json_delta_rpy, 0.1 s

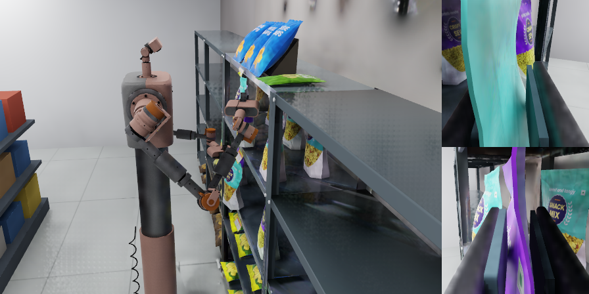R 447 -20 246, 31 94 15, 95 -32 2, 10. L 403 154 -128, 25 -97 0, -97 -25 6, 11. Camera 87 -1768 654, 13 93 -34, 99 -14 0

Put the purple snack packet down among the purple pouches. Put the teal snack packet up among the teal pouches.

{"right": {"position": {"x": -4.7, "y": -3.9, "z": 0.7}, "rotation": {"roll": 0.1, "pitch": 0.0, "yaw": 0.5}, "grip": 0.00}, "left": {"position": {"x": -3.7, "y": 3.3, "z": 0.6}, "rotation": {"roll": 0.0, "pitch": -0.1, "yaw": -0.8}, "grip": 0.00}}
